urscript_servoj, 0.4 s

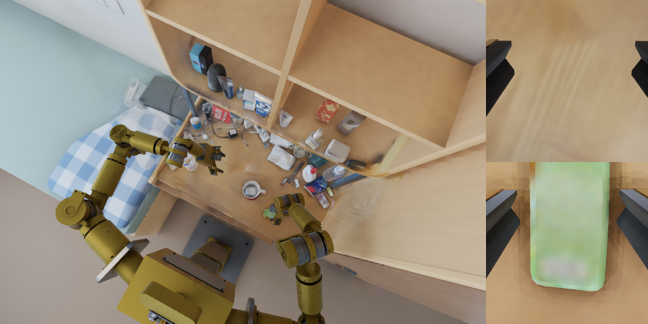R joints -145 -108 111 -90 6 -37 104, 363 -190 20, -17 11 -98, 91 40 -12, 58. L joints 9 65 -13 -95 -77 81 -14, 459 147 132, 12 -31 -94, -94 -35 0, 69. Camera 255 -60 1500, 19 9 -98, 45 -89 1
servoj([-2.5275, -1.8932, 1.9293, -1.5788, 0.0968, -0.6482, 1.8220]) # right
rq_move(92) # right
servoj([0.1631, 1.1258, -0.2207, -1.6512, -1.3463, 1.4206, -0.2361]) # left
rq_move(63) # left

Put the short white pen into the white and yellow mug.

servoj([-2.4765, -1.8878, 1.9433, -1.5973, 0.1049, -0.6766, 1.8215]) # right
rq_move(88) # right
rq_move(59) # left
